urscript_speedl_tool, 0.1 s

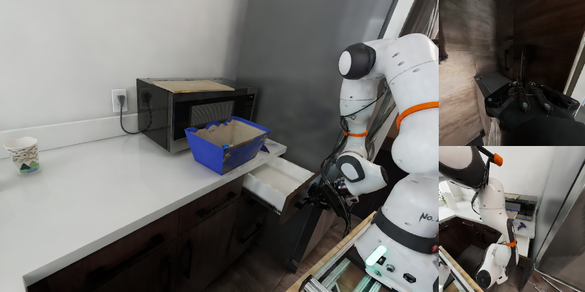R 508 621 814, -44 79 43, -55 -61 57, 15. Camera 496, 5 43 90, 99 -13 0

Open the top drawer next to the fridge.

speedl(in_tool([-0.001, 0.008, 0.006, -0.02, 0.01, 0.02]), a=5)
rq_move(255)
